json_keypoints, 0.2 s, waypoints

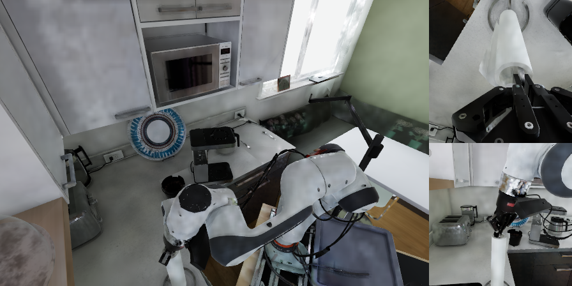R 345 390 527, 33 4 -94, -12 99 0, 9. Camera 72 612 1208, 35 -72 -60, -90 -44 0
{"arm": {"points": [305.4, 385.4, 640.2, 347.0, 375.4, 527.1, 343.4, 404.6, 527.0]}}

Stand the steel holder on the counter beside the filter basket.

{"arm": {"points": [303.4, 384.6, 638.9, 344.9, 379.2, 526.0, 342.4, 399.1, 525.9]}}
